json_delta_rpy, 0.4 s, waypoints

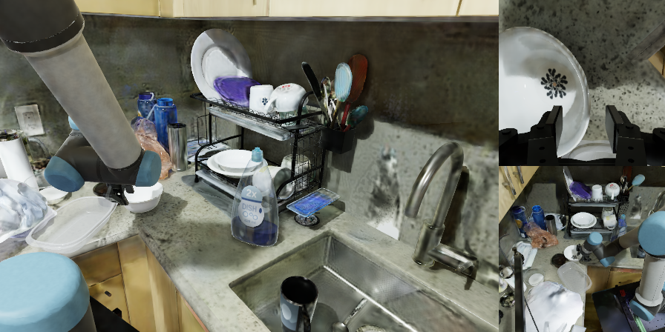R 283 422 91, 31 27 -91, -70 -59 -41, 35. Camera -8 -398 552, 63 66 -41, 73 -68 3

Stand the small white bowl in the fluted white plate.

{"arm": {"position": {"x": 10.3, "y": 6.5, "z": -36.9}, "rotation": {"roll": 0.3, "pitch": 0.0, "yaw": -0.4}, "grip": 0.00}}
